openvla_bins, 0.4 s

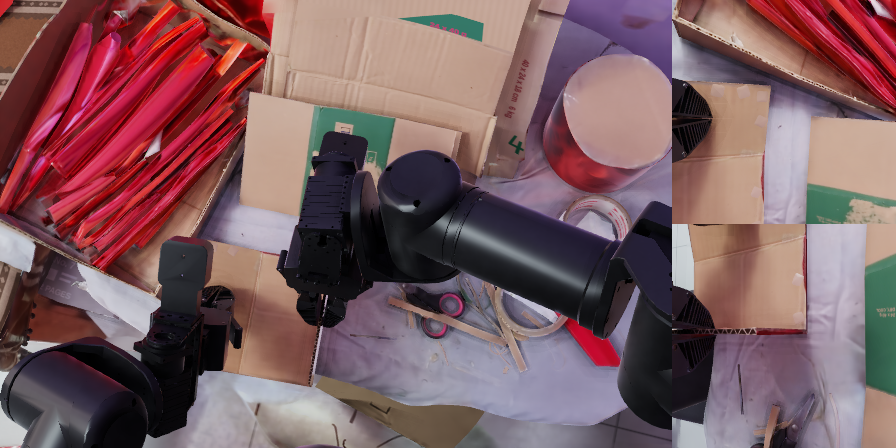R -16 103 1108, -6 54 84, 98 17 -4, 3. L -141 90 1155, 12 -26 96, 98 16 -9, 0. Camera 1177, 0 -20 -98

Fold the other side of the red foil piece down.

128 128 128 128 128 128 0 128 129 134 128 128 128 0
